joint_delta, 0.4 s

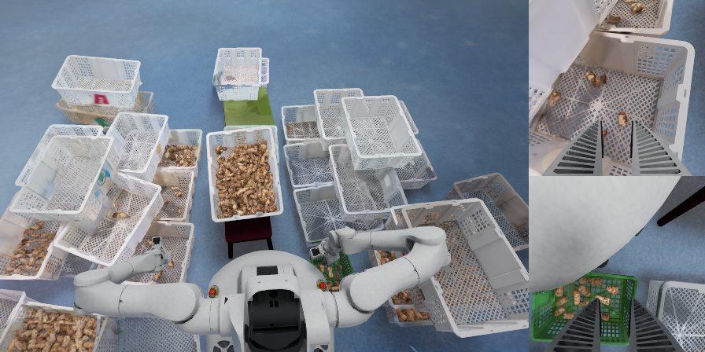R joints 52 -73 -151 -135 7 -44 32, 300 -277 282, 5 3 -100, 97 24 6, 42. L joints -52 87 160 -103 -100 7 28, 368 536 236, 35 22 -91, 16 -97 -17, 41. Camera -90 25 1659, 54 -2 -84, -5 -100 0

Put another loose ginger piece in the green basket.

R571561585442583442552502 L500500500500500500500502
